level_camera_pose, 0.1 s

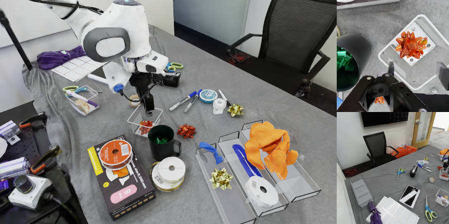R -104 493 563, 1 100 -2, -37 3 93, 64. Camera 609, -4 67 74, 100 5 0
R474623391501600498463503593064

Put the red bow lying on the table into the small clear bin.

R487616389499600500461500592080
